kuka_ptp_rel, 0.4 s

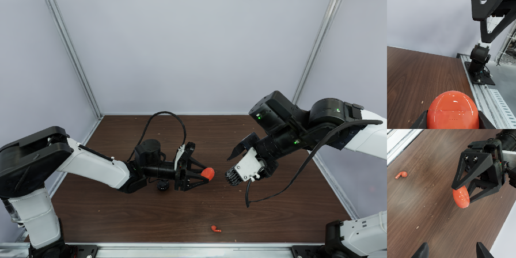R joints 60 74 79 -62 -4 -75, 150 -118 255, 22 52 -82, 63 57 53, 50. L joints -54 103 44 53 41 -8, 182 -34 171, -8 -99 -9, -97 6 21, 50. Camera -173 -3 655, 77 1 -64, 0 -100 -1

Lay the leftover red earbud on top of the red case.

R: PTP_REL {A1 7.79, A2 -0.07, A3 -9.78, A4 7.25, A5 4.79, A6 35.47}
R: GRIP(35.2)
L: PTP_REL {A1 -8.29, A2 -13.37, A3 -6.94, A4 -25.25, A5 -29.21, A6 -4.77}
L: GRIP(38.1)
